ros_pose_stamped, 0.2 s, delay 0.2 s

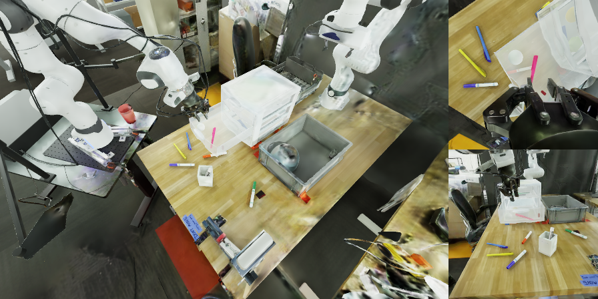R 585 122 269, 30 17 -94, 90 28 34, 32. Camera 861 -492 924, -16 57 -81, 97 26 0
pose: {position: {x: 0.5854, y: 0.1218, z: 0.2688}, orientation: {x: 0.579, y: 0.796, z: 0.159, w: 0.073}}
gripper: {position: 0.0316}

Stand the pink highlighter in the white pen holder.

pose: {position: {x: 0.6199, y: 0.1481, z: 0.2472}, orientation: {x: 0.627, y: 0.773, z: 0.086, w: 0.054}}
gripper: {position: 0.0324}
